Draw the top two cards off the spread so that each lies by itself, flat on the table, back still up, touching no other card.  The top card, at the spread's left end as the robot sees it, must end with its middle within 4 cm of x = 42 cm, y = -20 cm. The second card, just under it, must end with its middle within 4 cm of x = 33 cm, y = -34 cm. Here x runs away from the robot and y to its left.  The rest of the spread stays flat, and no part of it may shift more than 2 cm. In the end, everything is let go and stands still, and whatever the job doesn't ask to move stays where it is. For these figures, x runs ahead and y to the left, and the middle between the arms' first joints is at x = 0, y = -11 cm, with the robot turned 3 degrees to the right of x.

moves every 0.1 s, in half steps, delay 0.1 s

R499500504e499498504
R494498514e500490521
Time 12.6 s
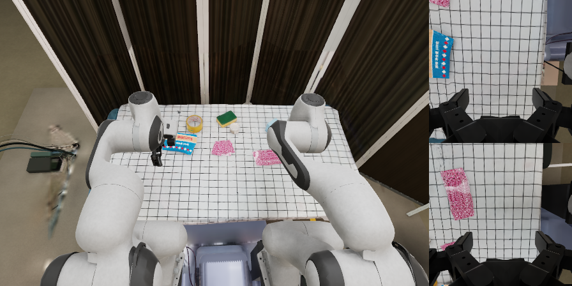C557 R577723380499600500500500400085e578638263 L454723379502600498501498400085e452639261

R487496533498500499500e500482544
R478496552493500498500e501472573
R468498568491500497500e499468596
R461502578491498497500e497470609
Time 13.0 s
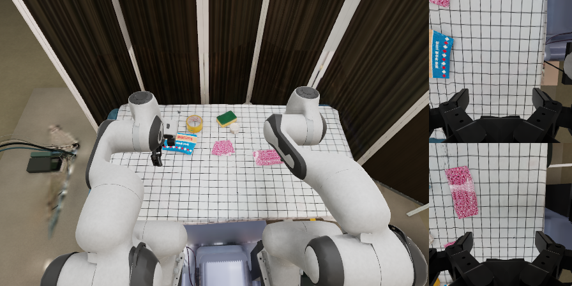C557 R574723387500600498500498400085e578635272 L454723379502600498501498400085e452639261

R451508588491498497500e494478619
R441520597491498497500e489486633
R430536602489498497500e485496646
R418550604489498497500e480510650
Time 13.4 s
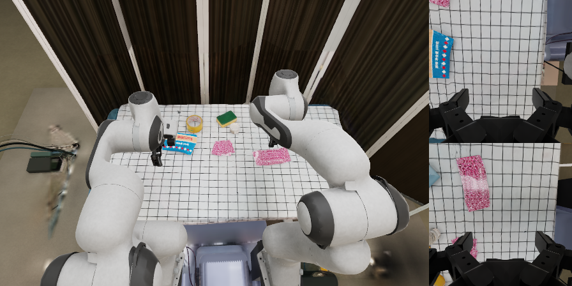C557 R563726405502600491502491400085e576631296 L454723379502600498501498400085e452639261

R411564601489498497500e474524652
R405576595489498497500e469540647
R400588586489498499500e465554642
R399596574490498501500e461566630
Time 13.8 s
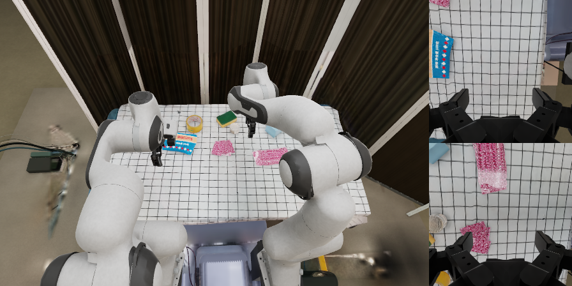C557 R544741424504599483503483401085e571637326 L454723379502600498501498400085e452639261

R402602563488500501500e462574620
R406604549488500501500e462582605
R411602537490500501500e463584592
R423594527492502500500e467578572
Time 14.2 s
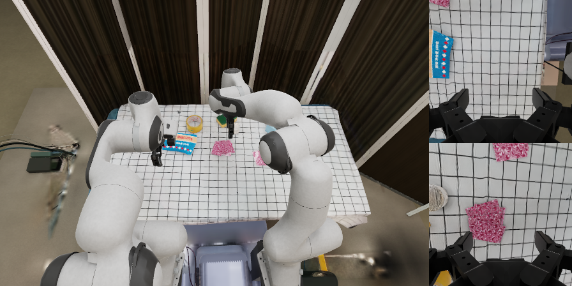C557 R524763435503597475504475403085e563651349 L454723379502600498501498400085e452639261

R436584517492502500500e471572557
R449570511492500502500e476562545
R464552506e484546530
R478526504498502501500e492526515
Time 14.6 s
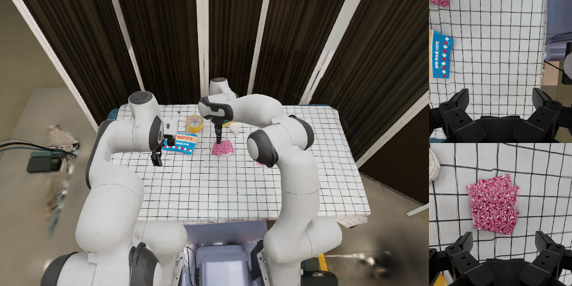C557 R512779438502595470504470405085e558664360 L454723379502600498501498400085e452639261

R490508503e497510505
hold
hold
hold
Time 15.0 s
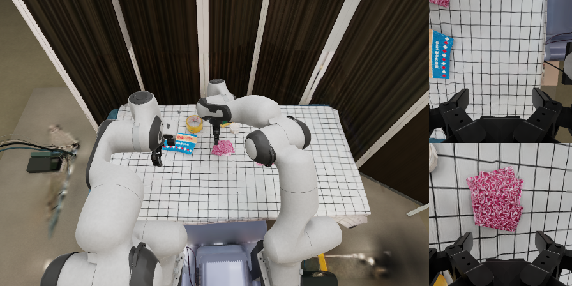C557 R509783439501595470503470405085e557667362 L454723379502600498501498400085e452639261

hold
R499506498500500500460
R501512498500500500460
R501512498500500500460
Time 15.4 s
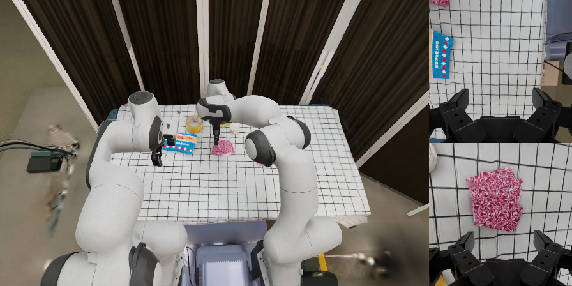C557 R509783438501595469503469405076e556668362 L454723379502600498501498400085e452639261

R501512498500500500460
R501512498500500500460
R501510498500500500460
R501512496500500500460
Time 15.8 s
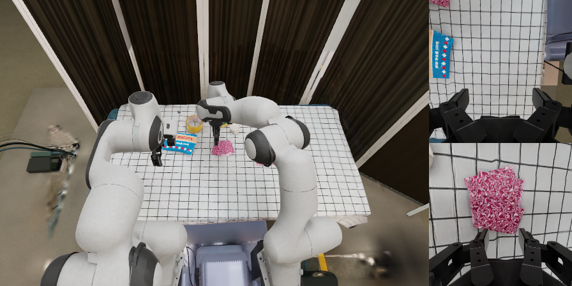C557 R510785438502595469503469405037e556668363 L454723379502600498501498400085e452639261

R501512496500500500467
R501512498500500500478
R499512498502500499487
R501512498
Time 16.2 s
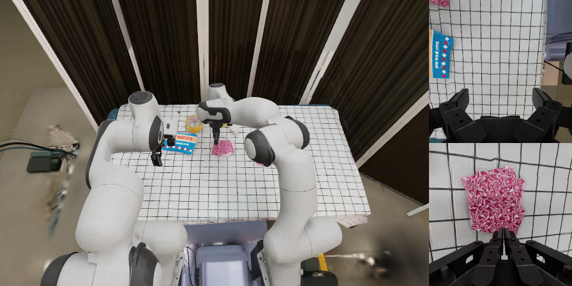C557 R510788437502595469503469405002e556669363 L454723379502600498501498400085e452639261

R501510496
R501512496
R500500500
R500500500
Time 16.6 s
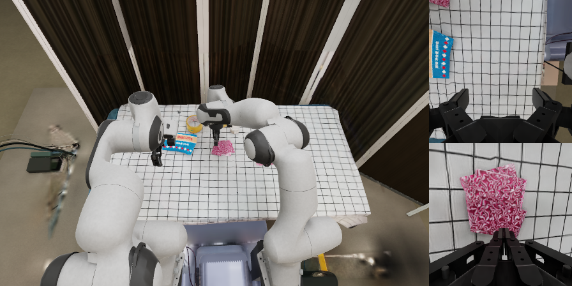C557 R510790436502595469503469405001e556669363 L454723379502600498501498400085e452639261

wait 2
R499504498
R501508498
R501510498
R502512499
R500510500
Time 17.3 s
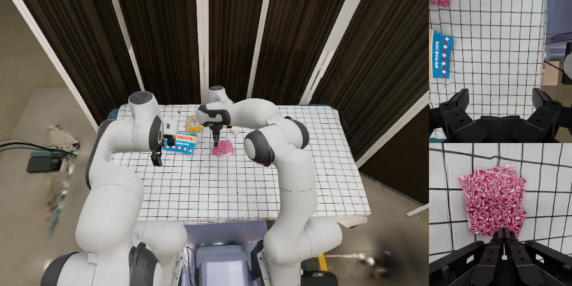C557 R510791436502595469503469405001e556670363 L454723379502600498501498400085e452639261

R500510500
R500510500
R502512499
R502512499
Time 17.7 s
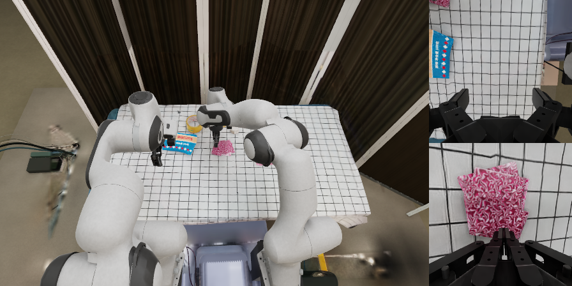C557 R510792436502595469503469405001e556670364 L454723379502600498501498400085e452639261

R500512500
R500510500
R500510500
R502510499
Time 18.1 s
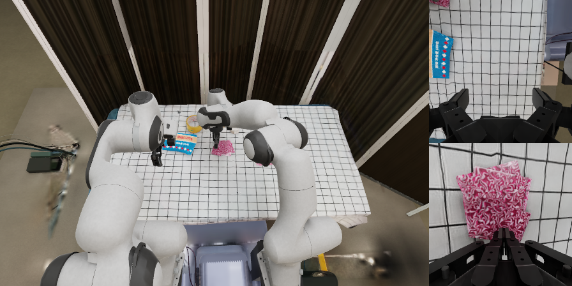C557 R510794435502595469503469405001e556671364 L454723379502600498501498400085e452639261

R501510498
R499510498
R500512500
R500500500
